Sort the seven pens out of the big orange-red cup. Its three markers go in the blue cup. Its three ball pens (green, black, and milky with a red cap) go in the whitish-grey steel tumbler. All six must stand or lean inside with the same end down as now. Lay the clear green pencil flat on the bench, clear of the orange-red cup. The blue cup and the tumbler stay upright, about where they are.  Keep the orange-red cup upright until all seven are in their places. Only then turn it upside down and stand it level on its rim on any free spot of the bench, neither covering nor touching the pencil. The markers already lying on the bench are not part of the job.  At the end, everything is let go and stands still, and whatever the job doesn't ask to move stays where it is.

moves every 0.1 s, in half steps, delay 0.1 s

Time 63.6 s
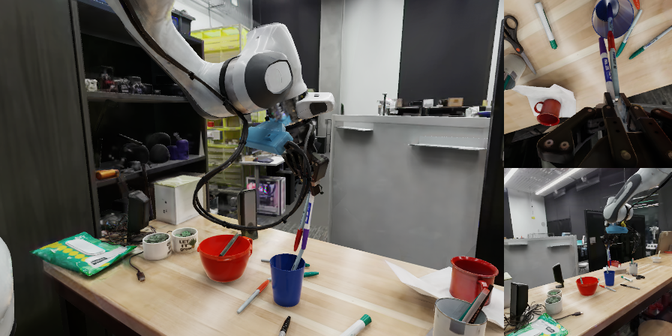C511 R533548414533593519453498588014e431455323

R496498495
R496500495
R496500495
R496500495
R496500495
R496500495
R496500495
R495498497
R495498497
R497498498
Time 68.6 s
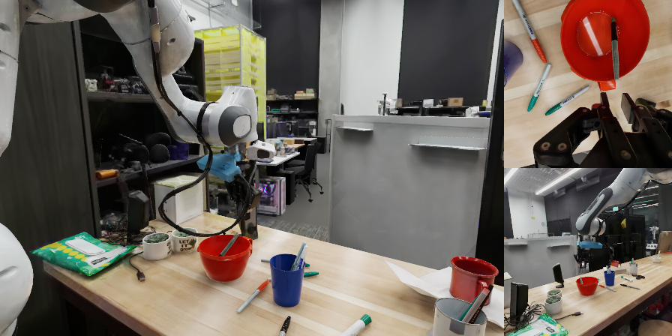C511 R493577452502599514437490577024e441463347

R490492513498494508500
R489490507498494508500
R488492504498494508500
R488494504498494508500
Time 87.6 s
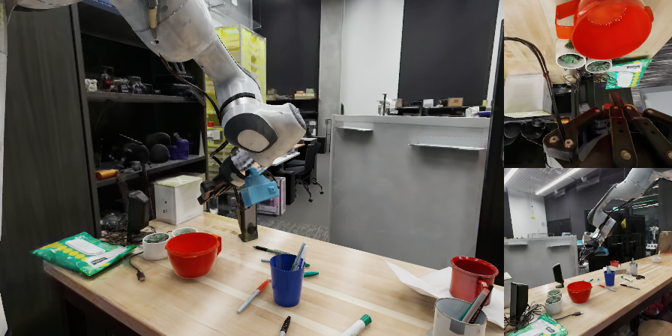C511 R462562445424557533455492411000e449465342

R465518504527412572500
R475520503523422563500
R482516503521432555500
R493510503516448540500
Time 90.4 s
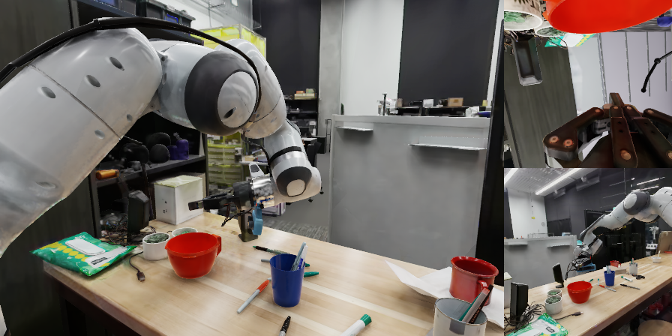C511 R457567446402520497500482402000e474493361

R514496520430562465500
R513498517428564464500
R512502514428564464500
R512504514428566464500
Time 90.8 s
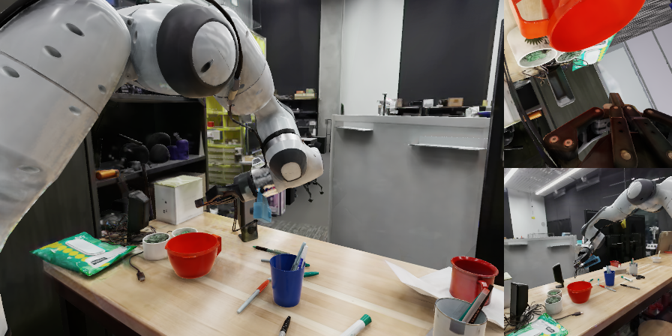C511 R461567451410541512467451419000e466481356

R513504513430566465500
R517510510431566463500
R522514506429564462500
R526522504429564462514
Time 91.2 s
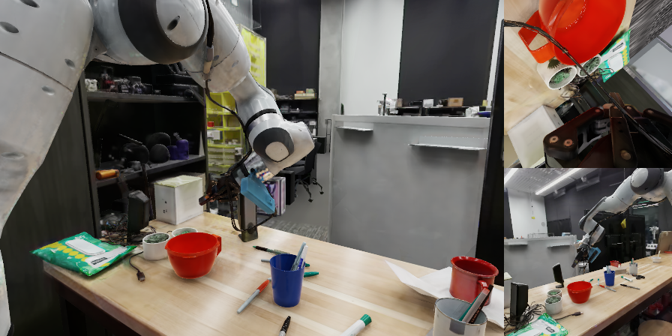C511 R464567455423561518439437451000e457474354

R527526505429564462500
R531534507431564463511
R532538510431564463500
R534542513431564463508
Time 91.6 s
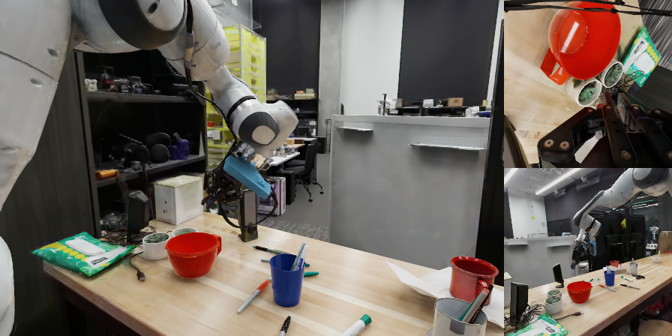C511 R466571457440579511420440492014e451471355

R540544519433564464508
R542546527434564463515
R547552535436562464509
R546556537435562465515
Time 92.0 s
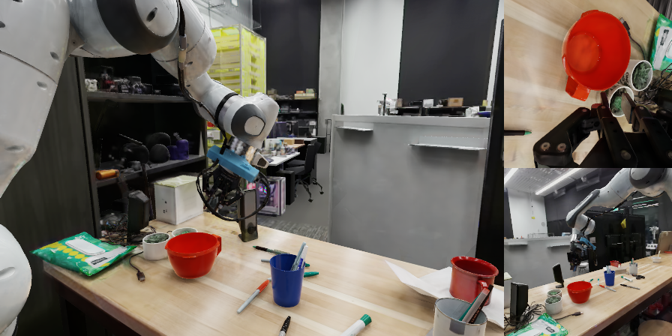C511 R469574458455589499414457528028e448473359

R542554535435560468508
R540548531440554471511
R538544530447548475505
R533534527460538481506
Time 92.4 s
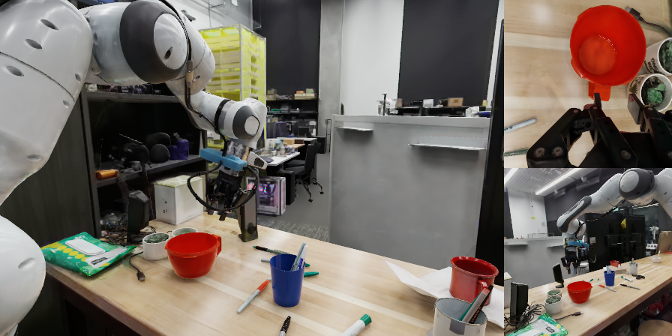C511 R473581461467593481420484558042e448481369

R528526524470530484500
R522516518481520489500
R516508512488514493500
R512504507493512496500
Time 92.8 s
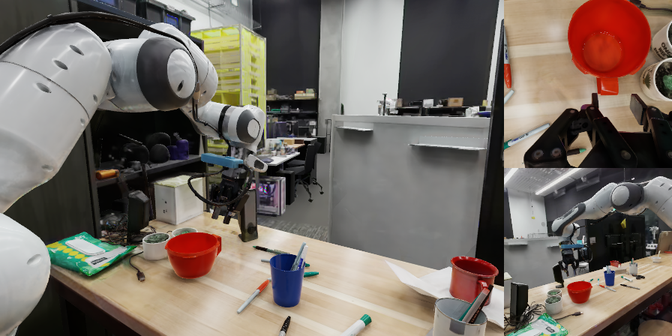C511 R476584463471591472426497568046e449490377

R510502503495510497500
R508502502497508498500
R506504501497508498500
R504506500497506498500
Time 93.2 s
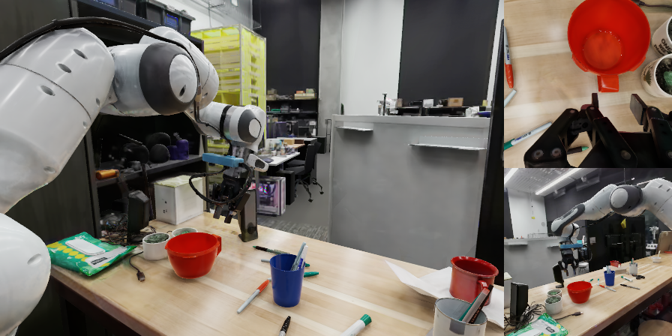C511 R477584464471591471428499570046e450492378

R502506501
hold
hold
hold
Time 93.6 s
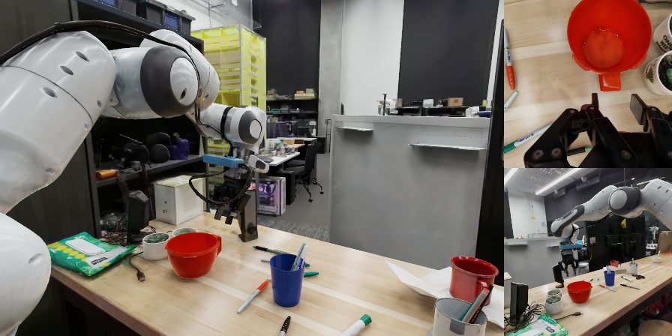C511 R477585464471591470429501571046e450493378

hold
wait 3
R495510497498498503500
R489522496493494508500
R484538495491490511500
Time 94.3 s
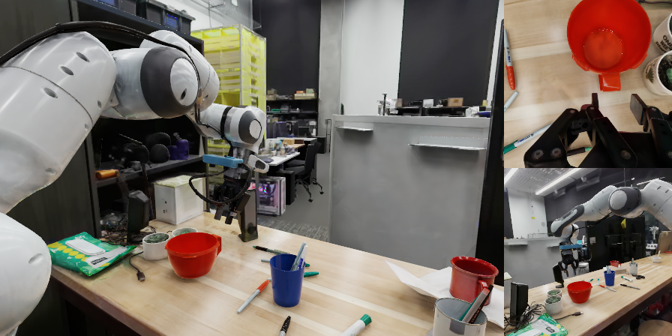C511 R477585463471590469429501571046e450494379

R482552499489488514500
R483554501493488512500
R486552501497490510500
R489542503500494507500
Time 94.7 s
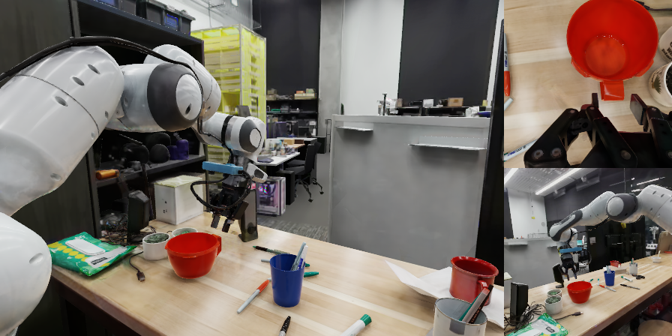C511 R474593462468587462427502568046e451499382

R491532499501494505500
R493516503504496505500
R496508507505496503500
R498504508505496503500
